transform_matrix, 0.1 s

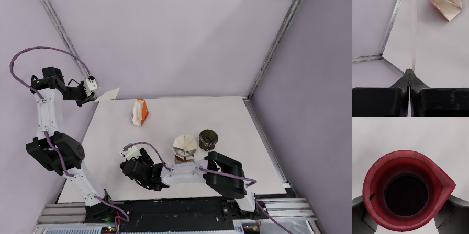R 200 195 85, 70 51 -50, 63 -77 9, 70. L 457 413 288, 64 -43 -64, -77 -42 -49, 0. Camera -118 1 808, 65 0 -76, -2 -100 -1
right matrix: 0.335 0.630 0.701 0.200 0.378 -0.771 0.513 0.195 0.863 0.093 -0.496 0.085; gripper: 0.070
left matrix: 0.059 -0.766 0.641 0.457 -0.799 -0.420 -0.429 0.413 0.598 -0.487 -0.637 0.288; gripper: 0.000

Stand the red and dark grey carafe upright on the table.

right matrix: 0.306 0.599 0.740 0.207 0.234 -0.801 0.551 0.216 0.923 0.005 -0.385 0.098; gripper: 0.048
left matrix: 0.060 -0.766 0.639 0.457 -0.799 -0.421 -0.430 0.413 0.598 -0.485 -0.638 0.288
